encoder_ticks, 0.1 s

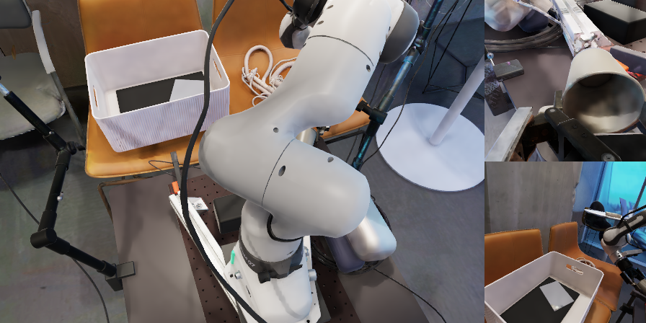R joints -46 64 18 -83 -15 74 8, 320 -205 92, -82 45 -34, 48 88 -1, 71. Camera -288 136 940, 56 -15 -81, -27 -96 0
1528,2778,2250,1108,1881,2894,2142,71

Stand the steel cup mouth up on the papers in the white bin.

1527,2772,2251,1102,1882,2895,2142,30
